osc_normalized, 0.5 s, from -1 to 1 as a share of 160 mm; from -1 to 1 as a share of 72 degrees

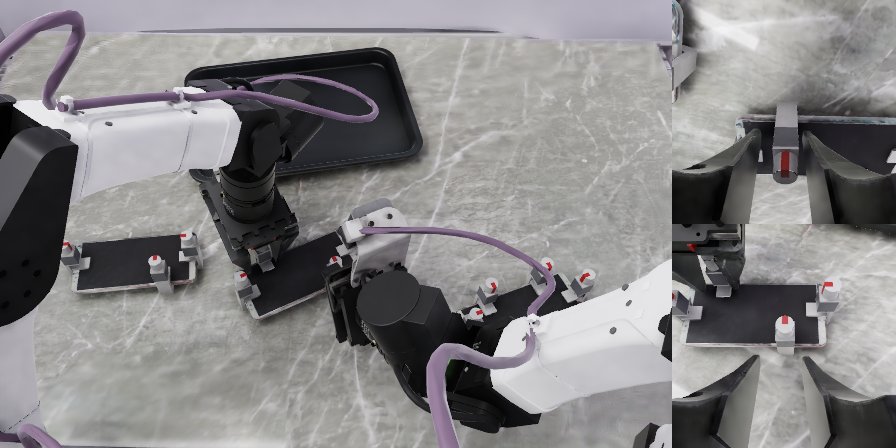R 243 -10 67, 82 43 -36, 46 -89 -1, 36. L 301 98 39, 20 12 -97, 46 -89 -2, 35. Camera -116 2 711, 57 0 -82, 0 -100 0

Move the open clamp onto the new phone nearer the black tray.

[0.002, 0.002, 0.003, 0.000, 0.000, 0.000, 0.16, 0.004, 0.001, -0.001, -0.001, -0.002, -0.002, 0.21]
